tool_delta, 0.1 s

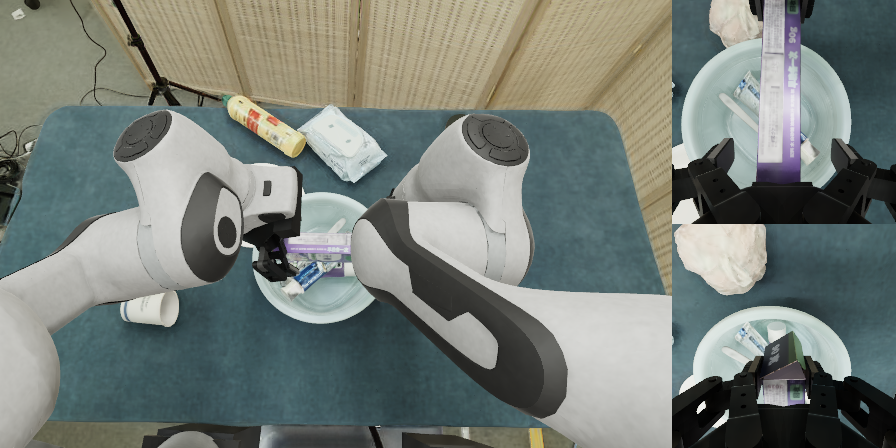R 85 660 231, -22 98 1, -4 0 -100, 35. L -63 654 231, 38 93 -2, -1 -2 -100, 85. Camera 860, 1 93 38, 100 -1 0

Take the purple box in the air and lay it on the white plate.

R500501500500500500499 L501497507502500501496
